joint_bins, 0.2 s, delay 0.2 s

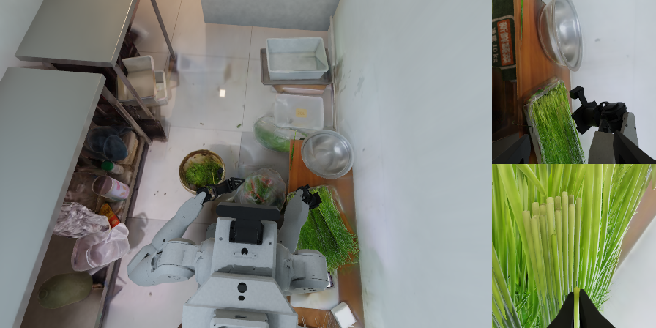R joints 15 9 -15 114 132 -48 91, 324 -412 116, -8 -59 -81, 39 -76 51, 4. L joints -19 38 -17 -129 106 31 -15, 382 46 288, 47 -84 -28, -6 -34 94, 59. Camera 57 7 1490, 34 1 -94, 8 -100 1

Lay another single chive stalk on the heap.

128 128 128 128 128 128 128 3 128 128 128 128 128 128 128 170
